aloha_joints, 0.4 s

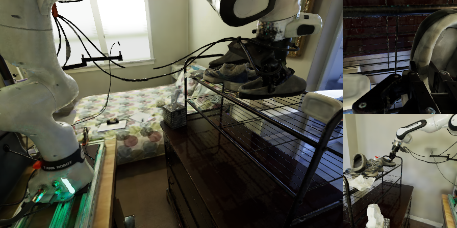R joints -26 16 15 -97 13 127 -21, 695 -105 379, 29 21 -93, -7 98 19, 22. Camera 276 -539 561, 19 88 -45, 97 -24 -6
[-0.462, 0.279, 0.266, -1.698, 0.221, 2.214, -0.360, 0.25]

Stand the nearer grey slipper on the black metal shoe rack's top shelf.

[-0.468, 0.304, 0.273, -1.715, 0.258, 2.285, -0.388, 0.00]
